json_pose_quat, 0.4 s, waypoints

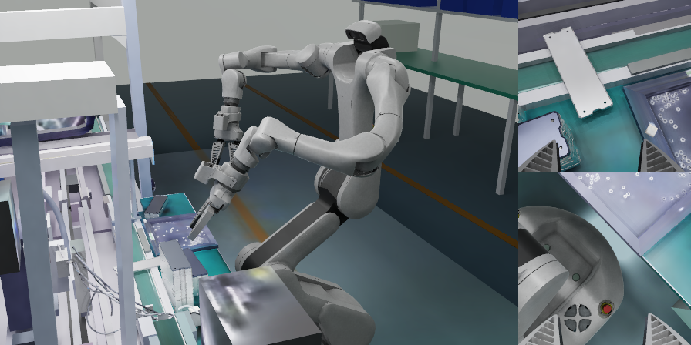R 141 -234 149, 21 21 -96, 71 -71 0, 69. L 365 126 111, 54 -20 -82, -34 -94 0, 67. Base. Camera 787 1656 870, -36 -87 -34, -92 38 0
{"right": {"position": [0.141, -0.234, 0.149], "rotation": [0.056, -0.914, -0.378, -0.137], "gripper": 0.069}, "left": {"position": [0.365, 0.126, 0.111], "rotation": [0.052, 0.940, -0.164, 0.296], "gripper": 0.067}, "base": [0.000, 0.000, 0.000]}

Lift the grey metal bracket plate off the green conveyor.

{"right": {"rotation": [0.055, -0.914, -0.377, -0.138]}, "left": {"position": [0.365, 0.126, 0.112], "rotation": [0.051, 0.939, -0.165, 0.296]}, "base": [0.020, -0.003, 0.000]}
